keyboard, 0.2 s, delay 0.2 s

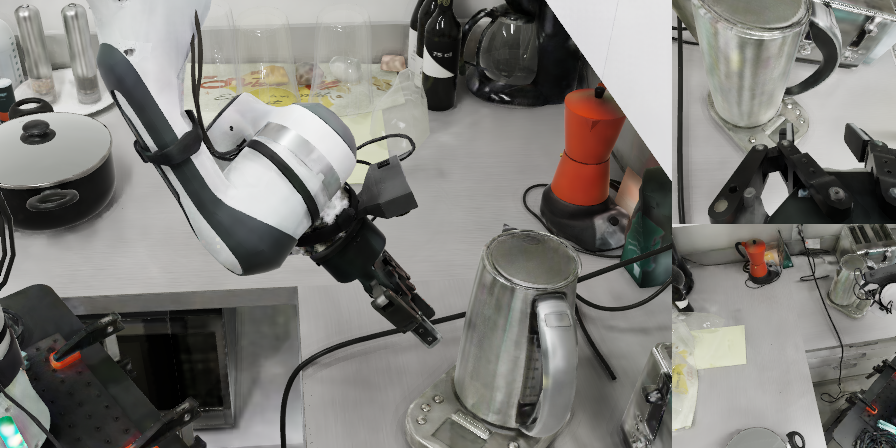R 109 697 737, 68 72 -16, 3 -25 -97, 56. Camera 911, 0 60 80, 100 0 0

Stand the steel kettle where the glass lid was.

> d17 f4 s17 k1 q2 l1 x1
